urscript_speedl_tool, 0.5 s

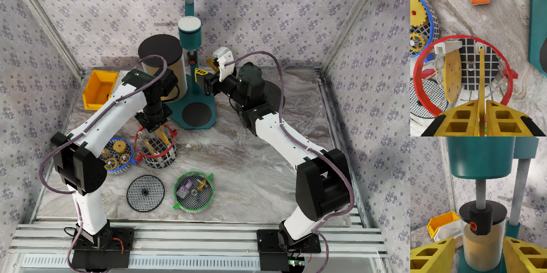R -12 547 542, -70 1 71, 71 0 70, 44. L -177 707 429, -10 99 11, 75 0 66, 4. Camera 877, -1 88 48, 100 2 0

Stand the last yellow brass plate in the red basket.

speedl(in_tool([0.000, 0.000, 0.000, 0.00, 0.00, 0.00]), a=5) # right
rq_move(134) # right
speedl(in_tool([-0.003, -0.001, 0.022, 0.00, 0.00, 0.00]), a=5) # left
rq_move(255) # left
